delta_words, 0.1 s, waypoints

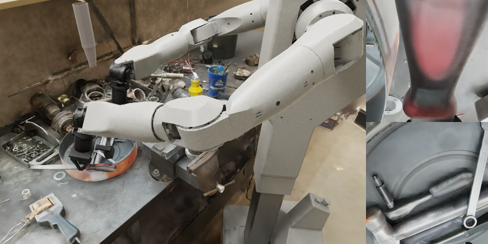R -259 669 930, -13 99 -10, -35 -14 -93, 39. L -360 716 724, -26 96 0, 3 0 -100, 23. Camera 833, 0 59 81, 100 0 0

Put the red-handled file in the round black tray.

R right 49 up 8 away 88 tipaway 3 cw 1 tipright 1 open 1 L right 10 away 104 tipaway 1 ccw 10 tipright 2 close 23
